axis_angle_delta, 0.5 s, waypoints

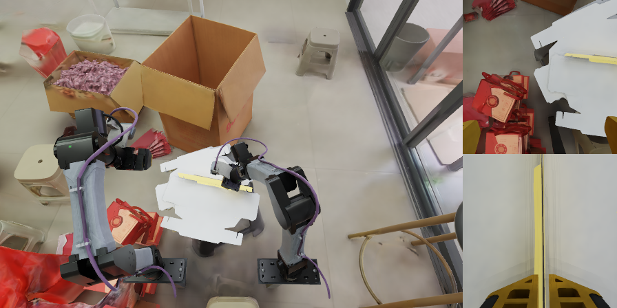R 325 0 534, 11 55 -83, 98 -22 -2, 3. L 269 274 808, 45 -3 -89, -7 -100 0, 92. Camera -113 -43 1435, 54 1 -84, 1 -100 -1

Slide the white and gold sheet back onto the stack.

right position: 0.0 0.0 0.0; rotation: 0.55 -0.65 -0.53 0.1; gripper: 1.6
left position: 0.0 0.0 0.0; gripper: 9.3
